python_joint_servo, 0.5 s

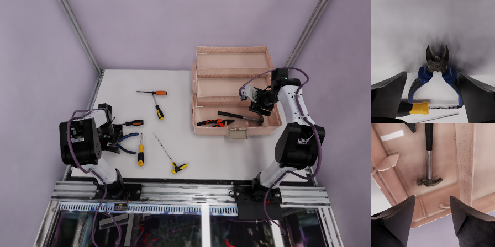R joints -7 95 82 -61 -18 -87, 364 -329 167, 33 28 -90, 94 -18 29, 58. L joints 13 92 48 -47 -8 -79, 234 354 17, -5 16 -99, 100 3 -4, 87. Camera -205 -8 944, 52 2 -85, 3 -100 -1
right.servo_j([-0.124, 1.650, 1.439, -1.058, -0.321, -1.510])
right.gripper.move(0.058)
left.servo_j([0.218, 1.611, 0.838, -0.812, -0.140, -1.373])
left.gripper.move(0.087)

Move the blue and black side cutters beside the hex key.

left.servo_j([0.215, 1.622, 0.827, -0.759, -0.137, -1.363])
left.gripper.move(0.005)
